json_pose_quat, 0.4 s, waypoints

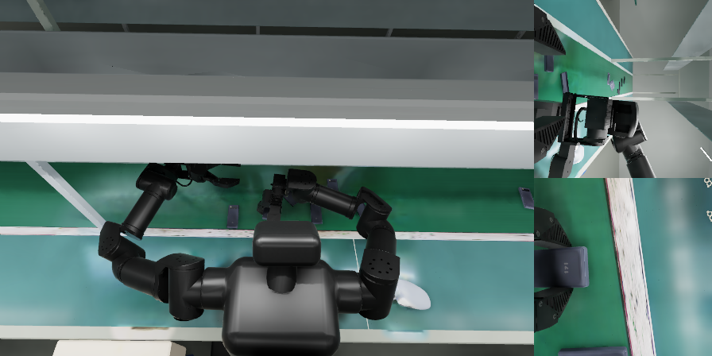R 418 25 59, 12 8 -99, 10 99 9, 47. L 457 140 302, 1 -99 -12, -100 -1 -1, 72. Camera -181 43 1219, 56 -1 -83, 1 -100 1
{"right": {"position": [0.418, 0.025, 0.059], "rotation": [0.060, 0.053, 0.996, 0.043], "gripper": 0.047}, "left": {"position": [0.457, 0.140, 0.302], "rotation": [0.467, 0.529, -0.529, 0.472], "gripper": 0.072}}

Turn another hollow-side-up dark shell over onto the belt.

{"right": {"position": [0.419, 0.031, 0.021], "rotation": [0.106, -0.003, 0.994, 0.000], "gripper": 0.030}, "left": {"position": [0.456, 0.140, 0.301], "rotation": [0.466, 0.529, -0.529, 0.472]}}
